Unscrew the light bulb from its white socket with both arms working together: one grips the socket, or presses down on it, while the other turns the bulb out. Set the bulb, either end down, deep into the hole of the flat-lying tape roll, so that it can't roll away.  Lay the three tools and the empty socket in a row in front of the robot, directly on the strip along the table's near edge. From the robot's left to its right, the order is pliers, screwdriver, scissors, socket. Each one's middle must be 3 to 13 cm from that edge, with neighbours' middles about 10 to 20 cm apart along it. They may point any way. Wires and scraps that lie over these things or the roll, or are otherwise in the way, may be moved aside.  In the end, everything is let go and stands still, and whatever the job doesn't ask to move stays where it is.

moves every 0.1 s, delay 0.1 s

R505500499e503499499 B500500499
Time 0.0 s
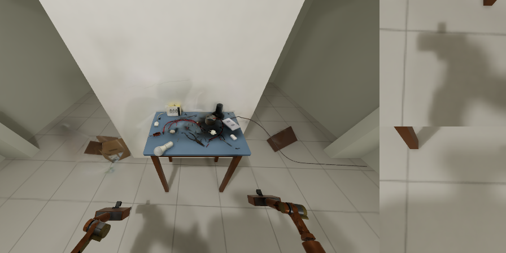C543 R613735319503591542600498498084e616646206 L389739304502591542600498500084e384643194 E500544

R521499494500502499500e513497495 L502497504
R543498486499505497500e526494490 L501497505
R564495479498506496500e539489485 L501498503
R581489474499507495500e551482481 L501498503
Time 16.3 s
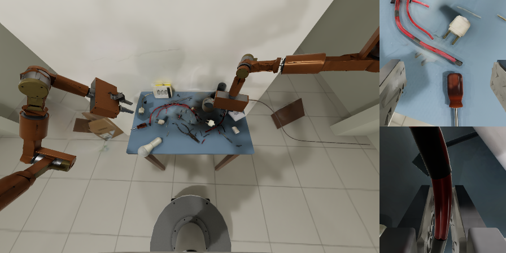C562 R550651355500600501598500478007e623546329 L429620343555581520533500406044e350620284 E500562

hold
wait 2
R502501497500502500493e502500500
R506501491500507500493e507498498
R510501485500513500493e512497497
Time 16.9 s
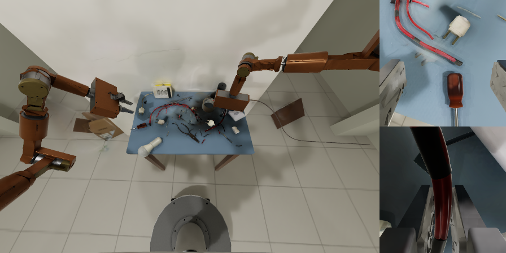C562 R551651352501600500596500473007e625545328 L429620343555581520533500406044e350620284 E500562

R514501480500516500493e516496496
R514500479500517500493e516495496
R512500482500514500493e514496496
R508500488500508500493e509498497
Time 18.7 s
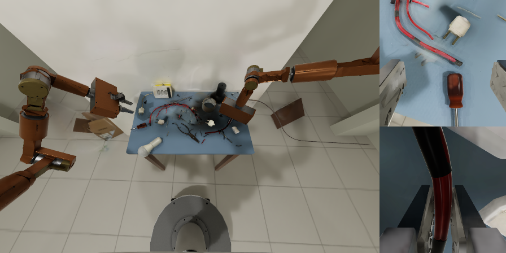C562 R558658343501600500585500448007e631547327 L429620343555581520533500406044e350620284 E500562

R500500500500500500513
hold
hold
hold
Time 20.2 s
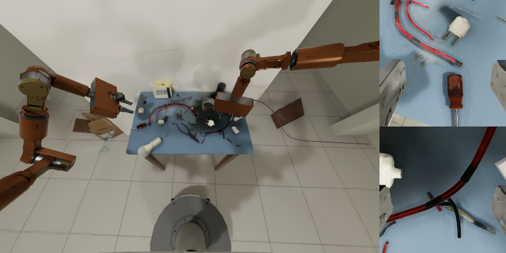C562 R544639339499600500600501491054e624538328 L429620343555581520533500406044e350620284 E500562

R500500500500450500500
R500500500500449500500
R500500500500449500500
R500500500500449500500
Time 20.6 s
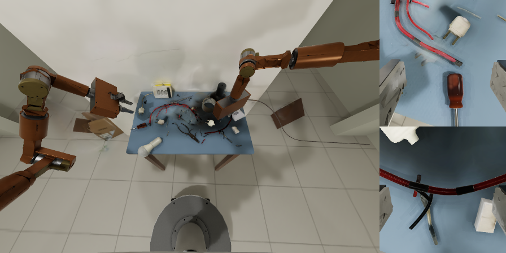C562 R545640339499600500575500566054e624538328 L429620343555581520533500406044e350620284 E500562

R500500500500449500500
R500501500500450500500
R500501500500449500500
R500500500500449500500
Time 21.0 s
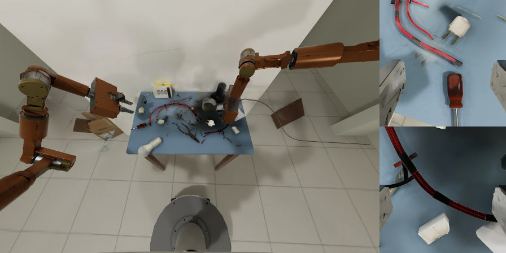C562 R545640339499600500502500600054e624538328 L429620343555581520533500406044e350620284 E500562

R500500500500473500500
R500500500500496500500
hold
hold
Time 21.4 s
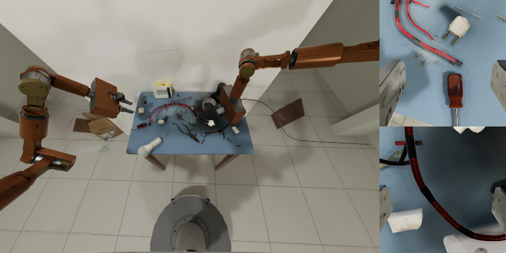C562 R545640339499600500478500598054e622539329 L429620343555581520533500406044e350620284 E500562

R494500502501499500500e495501501
R476500507501496501500e479505504
R452501510501492501500e459510506
R430501508502489502500e439514506
R413501501502486503500e426517502
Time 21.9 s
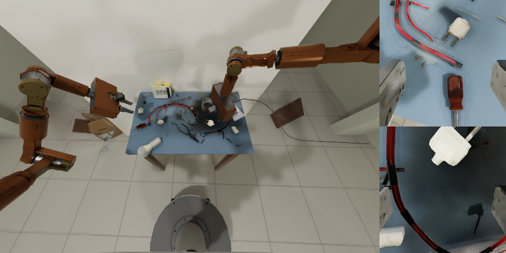C562 R527640343498600503468497595054e606542329 L429620343555581520533500406044e350620284 E500562

R402501491500484503500e416520494
R398501477499484503500e411521486
R401501464498485503500e412520477
R408501454496485502500e418518469
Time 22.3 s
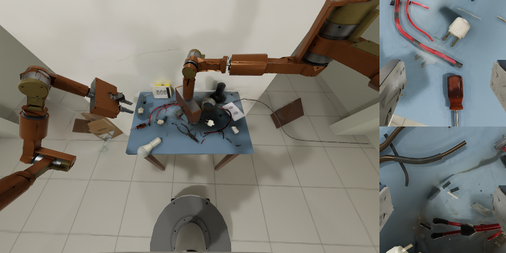C562 R484640336492600501447495585054e572550325 L429620343555581520533500406044e350620284 E500562

R421502450496487502500e427516465
R437502450496489501500e442512466
R456501459496491500500e457508472
R475501474498495501500e476504483
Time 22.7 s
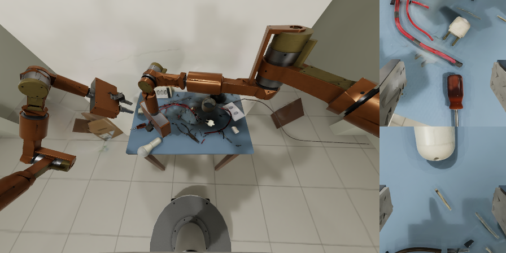C562 R456640316491599493433499574054e547555313 L429620343555581520533500406044e350620284 E500562

R491501490e493502494
hold
hold
hold
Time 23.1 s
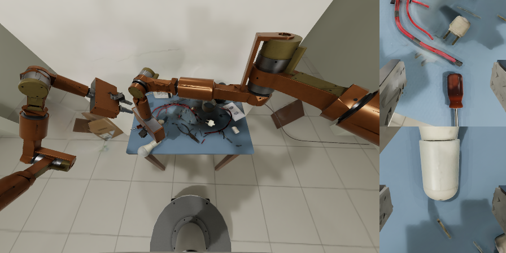C562 R454641314491599493432499573054e543557310 L429620343555581520533500406044e350620284 E500562

hold
R500506499
R500512499500499500500
R499513498
R499513498499499500500
R499514498
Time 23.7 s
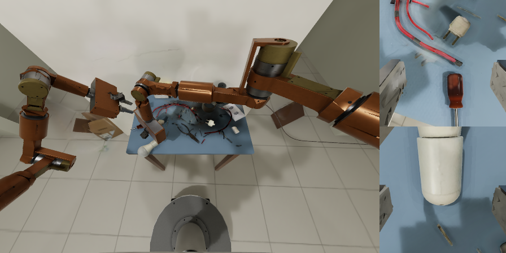C562 R454646313491599492431499573054e543559309 L429620343555581520533500406044e350620284 E500562

R500513498500499500500
R500513498
R499514498e497514495
R498514498e497514494
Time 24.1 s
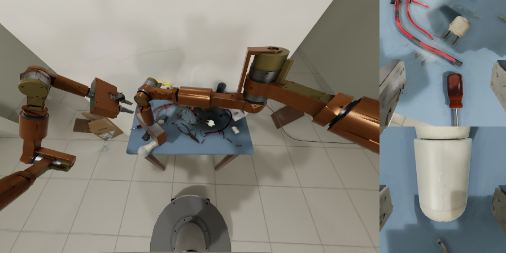C562 R454652313491599493431499572054e542563308 L429620343555581520533500406044e350620284 E500562

R499514498
R499513499
R499513499
R499509498
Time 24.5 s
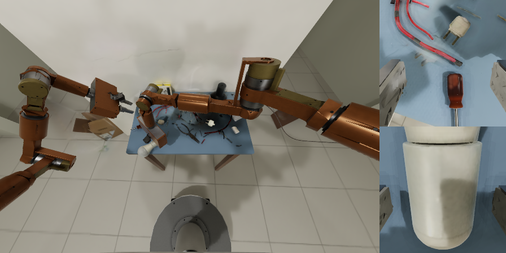C562 R454657312491599492431499572054e541567306 L429620343555581520533500406044e350620284 E500562

R499506499
R500503500
hold
R500500500500500500460e500505498
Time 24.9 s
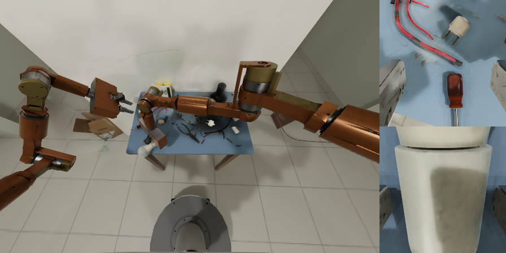C562 R453659312491599492431500572054e541568305 L429620343555581520533500406044e350620284 E500562

R500500500500500500460e499505498
R500500499500500500465
R500500500500500500465
R500500500500500500465
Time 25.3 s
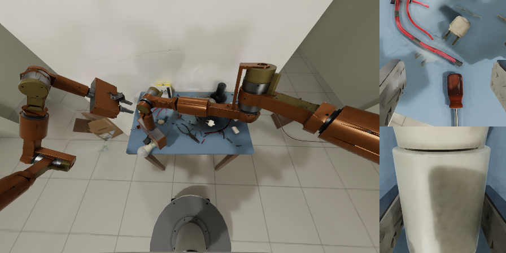C562 R453659312491599493430499572035e541568306 L429620343555581520533500406044e350620284 E500562

R500483500498500501490
R499467500496500503490
R499470501493500508490
R500478501490500512490
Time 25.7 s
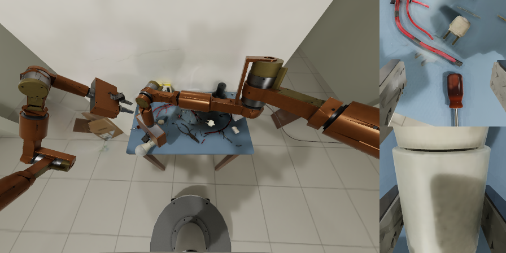C562 R452649311485598486430500571035e546568309 L429620343555581520533500406044e350620284 E500562

R502481502488500512490
R503481502488500512490
R505483504490504511490
R507485506491508510490
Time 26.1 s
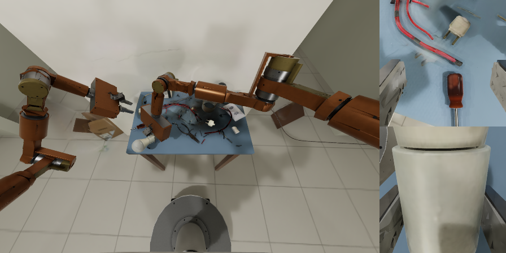C562 R454641312468590470431499572035e560571317 L429620343555581520533500406044e350620284 E500562

R509487507494511509490
R511489508496514508490
R512489509496515507490
R513489510496514507490
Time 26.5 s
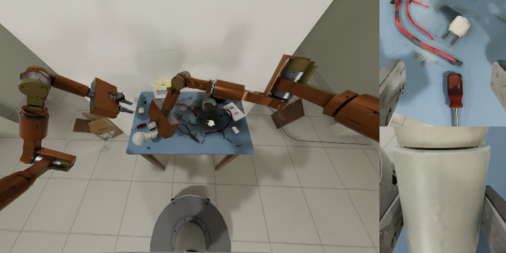C562 R457636314451582472447498585035e576577322 L429620343555581520533500406044e350620284 E500562

R514490510496514508490
R515490510496515508490
R514489510496515507490
R514489511496515507490
